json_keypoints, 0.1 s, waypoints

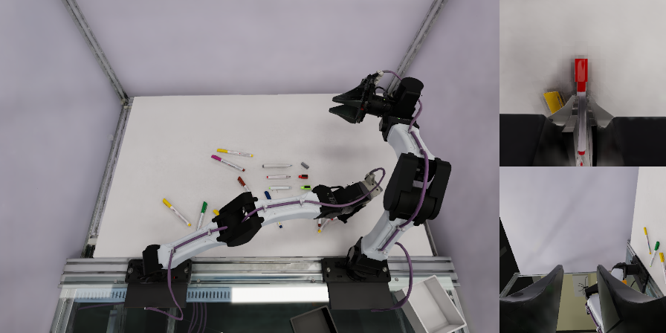R 412 -234 313, 37 93 -1, -6 1 -100, 38. L 197 -310 19, 33 -59 -74, -88 -48 0, 8. Camera -171 6 960, 50 1 -87, 0 -100 -2
{"right": {"points": [367.6, -345.4, 314.5, 414.0, -234.3, 341.6, 410.6, -233.8, 284.1]}, "left": {"points": [158.2, -239.5, 107.8, 185.3, -317.2, 19.3, 209.7, -303.7, 19.4]}}

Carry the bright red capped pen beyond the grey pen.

{"right": {"points": [367.5, -344.9, 314.8, 415.0, -233.9, 341.4, 410.9, -233.7, 282.6]}, "left": {"points": [162.4, -233.7, 175.6, 193.8, -323.1, 101.3, 211.0, -313.0, 99.0]}}
